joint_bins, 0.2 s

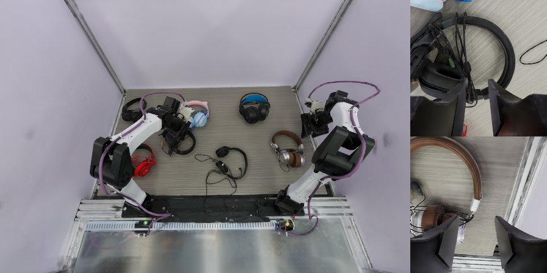R joints -29 105 87 -60 -9 -33, 318 -478 114, 26 3 -97, 8 -100 -1, 50. L joints -21 97 72 -42 11 15, 330 147 102, 29 -33 -90, -64 -76 7, 26. Camera -117 14 855, 51 2 -86, -1 -100 -2

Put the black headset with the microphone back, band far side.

128 128 128 128 128 128 143 127 116 115 127 152 173 143
